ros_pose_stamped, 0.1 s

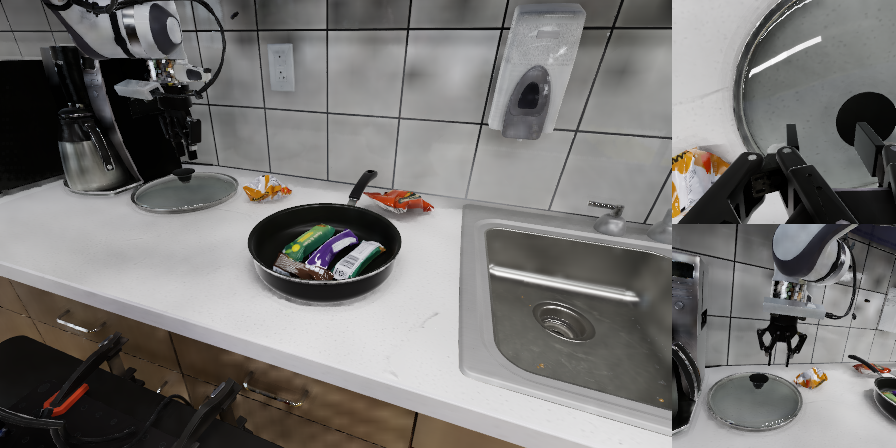R 649 299 123, 0 -1 -100, 25 97 -1, 46. Camera 9 -335 362, 83 30 -47, 34 -94 1
pose: {position: {x: 0.6494, y: 0.2987, z: 0.1229}, orientation: {x: -0.126, y: -0.992, z: 0.006, w: 0.000}}
gripper: {position: 0.0463}

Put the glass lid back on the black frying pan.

pose: {position: {x: 0.6611, y: 0.3229, z: 0.1199}, orientation: {x: -0.124, y: -0.992, z: 0.001, w: 0.003}}
gripper: {position: 0.0459}
